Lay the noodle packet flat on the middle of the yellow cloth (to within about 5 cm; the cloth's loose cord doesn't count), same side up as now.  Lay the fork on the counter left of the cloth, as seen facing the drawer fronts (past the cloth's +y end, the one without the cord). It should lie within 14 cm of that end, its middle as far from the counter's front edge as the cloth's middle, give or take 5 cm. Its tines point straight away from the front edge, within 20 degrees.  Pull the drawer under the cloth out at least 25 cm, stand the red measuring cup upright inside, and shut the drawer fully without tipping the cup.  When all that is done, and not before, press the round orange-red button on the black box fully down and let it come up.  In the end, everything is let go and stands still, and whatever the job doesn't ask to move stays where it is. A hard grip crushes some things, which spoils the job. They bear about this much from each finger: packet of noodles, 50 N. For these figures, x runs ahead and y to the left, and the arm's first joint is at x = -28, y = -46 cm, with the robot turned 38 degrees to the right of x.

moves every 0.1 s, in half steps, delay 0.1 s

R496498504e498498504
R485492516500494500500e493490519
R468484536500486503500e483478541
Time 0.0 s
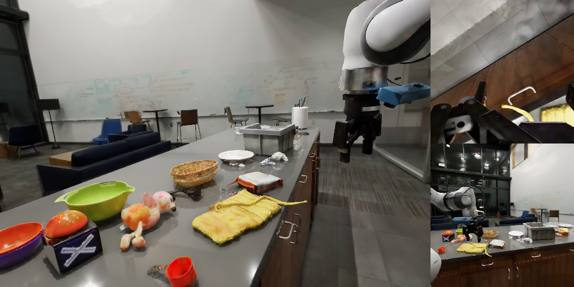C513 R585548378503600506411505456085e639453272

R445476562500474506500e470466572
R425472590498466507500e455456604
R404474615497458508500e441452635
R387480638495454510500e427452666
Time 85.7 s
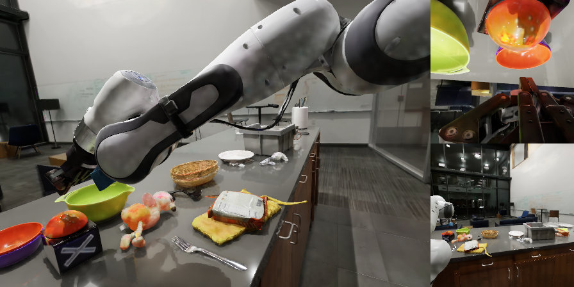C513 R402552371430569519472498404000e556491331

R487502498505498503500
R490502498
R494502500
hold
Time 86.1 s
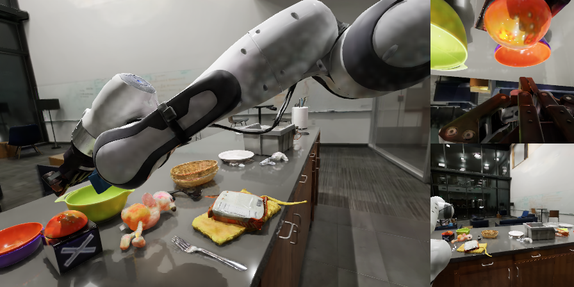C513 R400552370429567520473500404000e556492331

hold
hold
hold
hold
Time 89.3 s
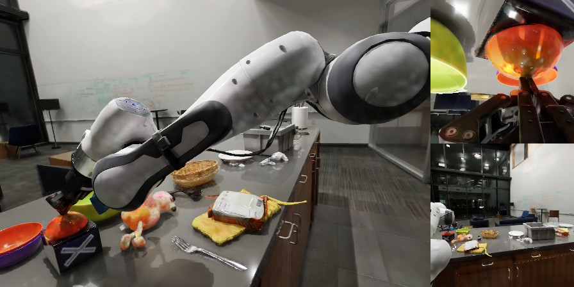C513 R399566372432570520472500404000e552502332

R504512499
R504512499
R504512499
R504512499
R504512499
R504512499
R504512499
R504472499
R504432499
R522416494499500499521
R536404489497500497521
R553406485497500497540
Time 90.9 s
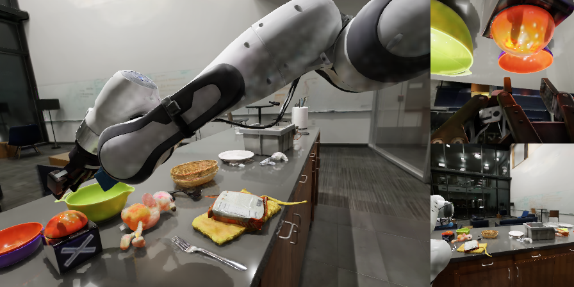C513 R405552371432570520473501404039e558488331

R575416473497502500540
R558432478496502501534
R544448483496502501526
R528464489496502501518
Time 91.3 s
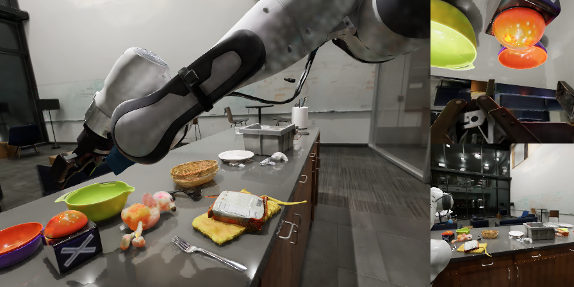C513 R412544369433571520473502404072e564478329

R516470491494502502509
R507472493496502504500
R504468496496504504500
R504470496496502504500
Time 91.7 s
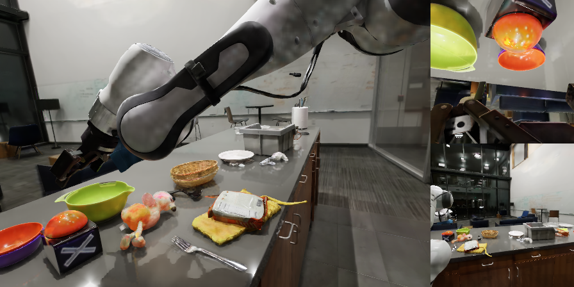C513 R414544368433572520473502404085e566475329

R503478497
R503488497
hold
R500504500
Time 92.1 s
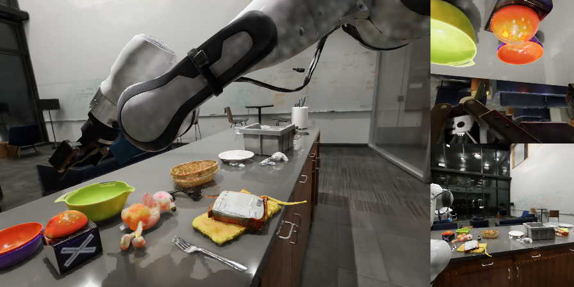C513 R415540367432571519472500404085e568473329

R499506501
R499504501
R496502501
R496502501
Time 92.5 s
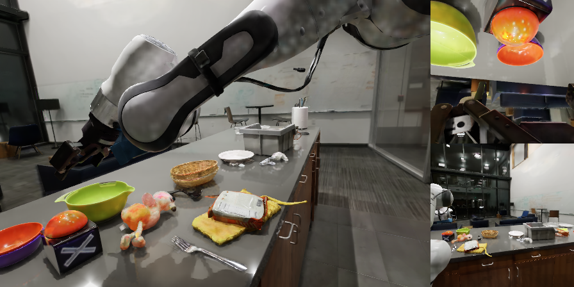C513 R415540367432571519472499404085e568473329

R496502501
R496502501
R496502501
R496502501
R496502501
R496502501
R496500501
R496500501
R496500501
R496498501
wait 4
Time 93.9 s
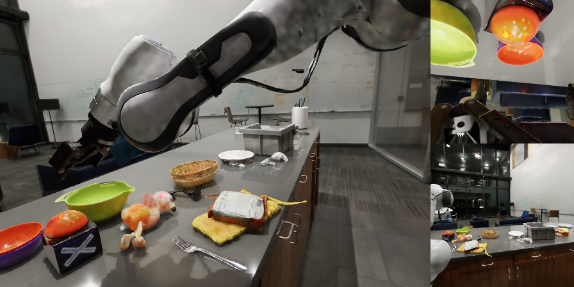C513 R415540367432571519473500404085e567473329

done
